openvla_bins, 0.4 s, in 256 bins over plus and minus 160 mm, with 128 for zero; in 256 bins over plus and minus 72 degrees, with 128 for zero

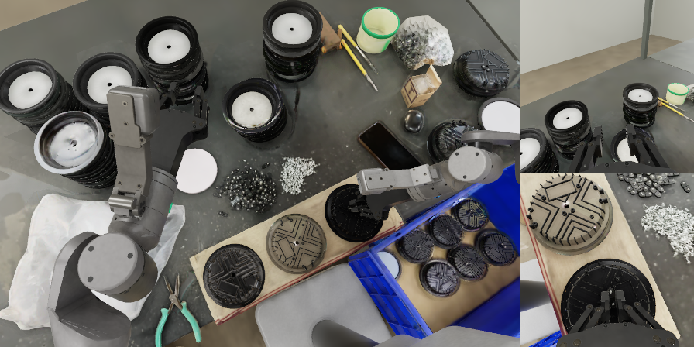R 211 73 744, -59 33 74, -13 -94 32, 8. L -106 -116 480, 17 -86 48, 99 16 -7, 29. Camera 790, -1 -32 -95

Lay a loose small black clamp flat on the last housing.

133 132 129 127 128 127 0 128 128 128 128 128 128 105
